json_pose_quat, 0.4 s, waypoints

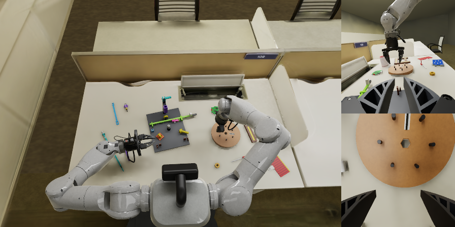R 449 -274 92, 0 5 -100, -100 8 0, 67. L 335 113 177, 20 -98 -2, -97 -20 -11, 23. Camera -106 45 1272, 48 -3 -87, -4 -100 1
{"right": {"position": [0.449, -0.274, 0.092], "rotation": [0.017, -0.678, 0.735, 0.018], "gripper": 0.067}, "left": {"position": [0.335, 0.113, 0.177], "rotation": [0.412, 0.527, -0.482, 0.566], "gripper": 0.023}}

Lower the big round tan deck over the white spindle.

{"right": {"position": [0.433, -0.313, 0.074], "rotation": [0.001, -0.651, 0.759, -0.001], "gripper": 0.068}, "left": {"gripper": 0.025}}
